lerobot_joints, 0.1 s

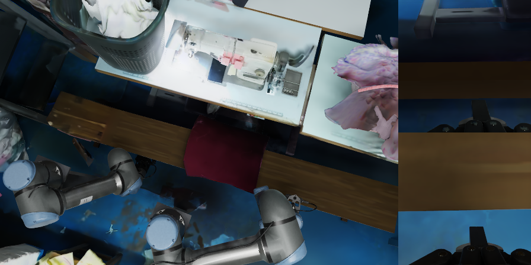R joints -143 -166 -98 4 100 -57, 291 -829 413, 26 -5 -97, 6 -100 7, 0. L joints -134 -225 -59 59 128 -34, 319 25 169, 82 7 -57, 9 -100 0, 0. Camera 170 -370 2155, 19 7 -98, 36 -93 0
{"right_j1.pos": -143.3, "right_j2.pos": -165.7, "right_j3.pos": -97.7, "right_j4.pos": 4.4, "right_j5.pos": 100.3, "right_j6.pos": -57.3, "right_grip.pos": 0, "left_j1.pos": -133.6, "left_j2.pos": -225.4, "left_j3.pos": -59.4, "left_j4.pos": 58.6, "left_j5.pos": 128.3, "left_j6.pos": -33.6, "left_grip.pos": 0}

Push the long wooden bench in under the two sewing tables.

{"right_j1.pos": -143.3, "right_j2.pos": -165.7, "right_j3.pos": -97.7, "right_j4.pos": 4.4, "right_j5.pos": 100.3, "right_j6.pos": -57.3, "right_grip.pos": 0, "left_j1.pos": -133.0, "left_j2.pos": -226.2, "left_j3.pos": -58.1, "left_j4.pos": 58.3, "left_j5.pos": 128.0, "left_j6.pos": -33.1, "left_grip.pos": 0}
